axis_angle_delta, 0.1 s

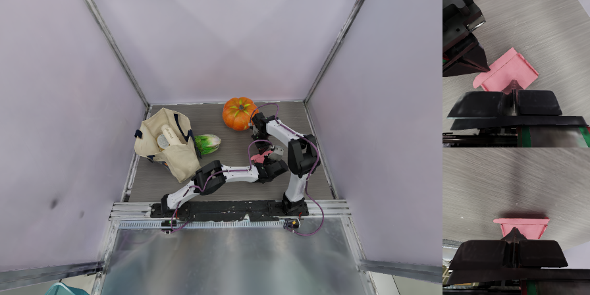R 307 -194 60, 6 3 -100, 32 -95 -1, 0. L 246 -239 44, 78 -33 -53, -39 -92 0, 0. Camera -170 16 951, 50 2 -87, -1 -100 -3

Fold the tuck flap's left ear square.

right position: -0.5 1.5 -0.1; rotation: 0.10 -0.34 -0.93 1.3
